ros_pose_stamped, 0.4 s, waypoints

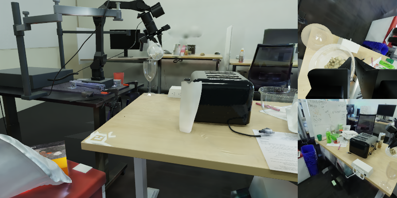R 375 95 301, 40 22 -89, 78 43 46, 4. Camera 783 -1137 338, -35 90 -27, 93 36 0
pose: {position: {x: 0.3755, y: 0.0947, z: 0.3011}, orientation: {x: 0.496, y: 0.836, z: 0.202, w: 0.122}}
gripper: {position: 0.0041}

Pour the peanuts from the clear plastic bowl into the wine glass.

pose: {position: {x: 0.3754, y: 0.0941, z: 0.3013}, orientation: {x: 0.496, y: 0.835, z: 0.202, w: 0.122}}
gripper: {position: 0.0000}
